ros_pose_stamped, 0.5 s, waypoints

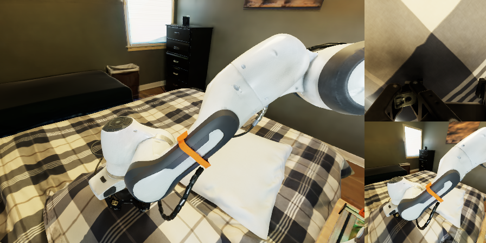R 529 446 203, 0 1 -100, -63 -78 0, 63. Camera 174 550 768, 65 -55 -52, -62 -78 5
pose: {position: {x: 0.5289, y: 0.4462, z: 0.2027}, orientation: {x: -0.943, y: 0.333, z: 0.001, w: 0.003}}
gripper: {position: 0.0634}

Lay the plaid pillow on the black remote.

pose: {position: {x: 0.5296, y: 0.4462, z: 0.2057}, orientation: {x: -0.942, y: 0.334, z: -0.003, w: 0.002}}
gripper: {position: 0.0233}
